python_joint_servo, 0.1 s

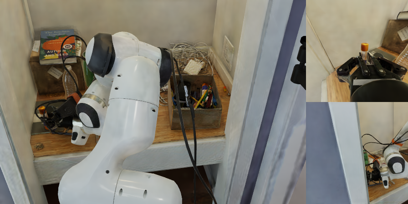R joints -14 50 28 -112 113 132 11, 624 316 66, 45 86 -22, 89 -46 -1, 25. Camera -445 -40 961, 78 -5 -62, -7 -100 0
arm.servo_j([-0.241, 0.881, 0.492, -1.948, 1.976, 2.308, 0.197])
arm.gripper.move(0.025)

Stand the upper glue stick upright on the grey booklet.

arm.servo_j([-0.235, 0.936, 0.483, -1.892, 1.994, 2.286, 0.172])
arm.gripper.move(0.000)
